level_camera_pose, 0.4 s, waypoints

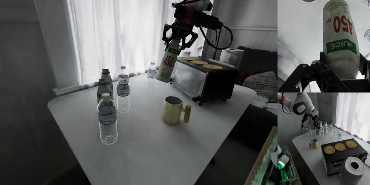R 151 95 615, -19 93 30, -97 -23 9, 56. Camera 399, 1 44 90, 100 -3 0
R538524404481593530403477509056

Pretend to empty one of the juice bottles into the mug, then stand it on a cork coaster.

R553509437488591539401491492015
